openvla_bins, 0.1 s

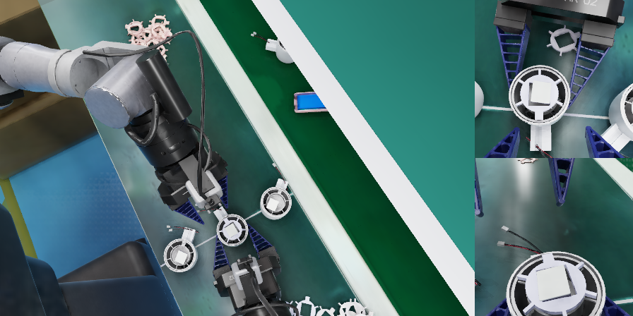R -8 149 695, -35 -75 56, 93 -35 10, 60. L -45 101 648, 39 76 53, -82 54 -17, 51. Camera 745, 0 -30 -95

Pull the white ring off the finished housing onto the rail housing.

128 128 128 128 128 128 121 129 128 128 128 127 126 125
